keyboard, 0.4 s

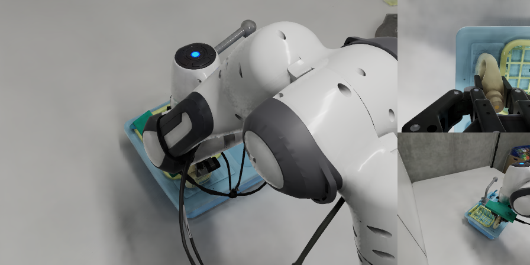R -7 1149 698, 0 100 -1, -53 1 85, 26. Camera 1316, 0 83 56, 100 0 0

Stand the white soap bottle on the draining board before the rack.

> a1 f10 w2 x26
